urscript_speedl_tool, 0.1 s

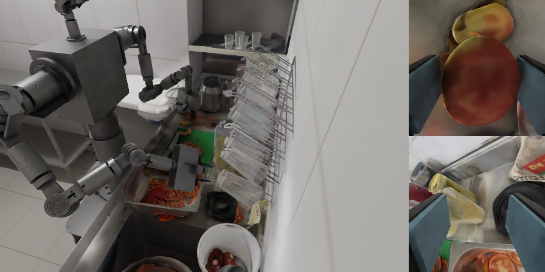R 10 681 625, 76 58 30, -13 58 -80, 45. L -92 833 1249, -2 100 -4, -70 1 71, 57. Camera 888, 0 63 78, 100 0 0

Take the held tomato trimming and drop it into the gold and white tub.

speedl(in_tool([-0.418, -0.463, 0.162, 0.72, -0.83, 0.78]), a=5) # right
rq_move(112) # right
speedl(in_tool([0.000, 0.000, 0.000, 0.00, 0.00, 0.00]), a=5) # left
rq_move(111) # left
